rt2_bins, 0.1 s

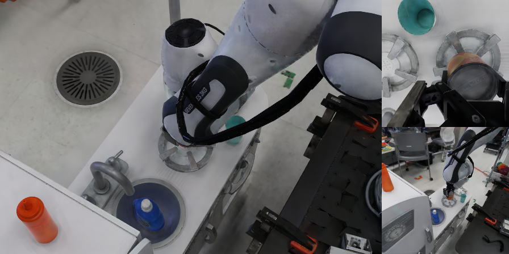R 610 -13 78, -1 0 -100, -3 100 0, 65. Camera 298 439 1103, 26 -39 -88, -83 -56 0

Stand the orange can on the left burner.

0 128 129 125 128 128 127 181
